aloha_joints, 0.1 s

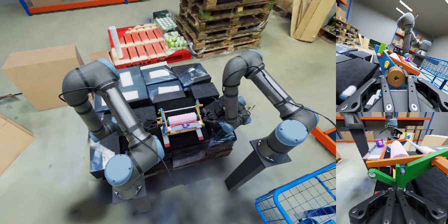R joints -66 -161 -130 54 142 -50, 367 -150 116, 0 86 -50, 100 0 0, 0. L joints -65 -147 -123 -85 25 -208, 387 167 160, 0 -100 -1, -92 0 39, 47. Camera -264 245 1146, 59 -12 -79, -22 -98 -1
[-1.129, -2.561, -2.153, -1.476, 0.439, -3.630, 0.53, -1.150, -2.810, -2.270, 0.940, 2.472, -0.874, 0.00]

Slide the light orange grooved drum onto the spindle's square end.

[-1.136, -2.561, -2.154, -1.473, 0.433, -3.632, 0.08, -1.150, -2.810, -2.270, 0.940, 2.472, -0.874, 0.00]
